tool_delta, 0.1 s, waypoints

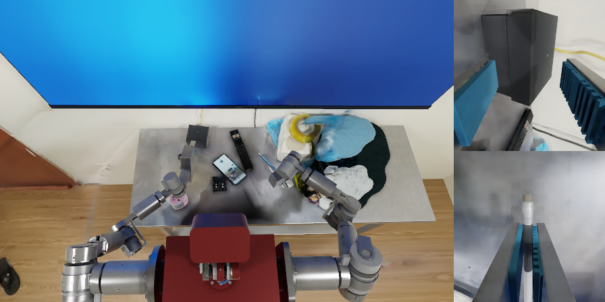R 267 1271 458, 0 100 2, -86 1 -51, 7. L -149 1229 617, 10 44 89, 4 -90 44, 46. Camera 1311, 1 90 44, 100 -1 0

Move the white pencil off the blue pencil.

R513525507499501500495 L501497500500500501501
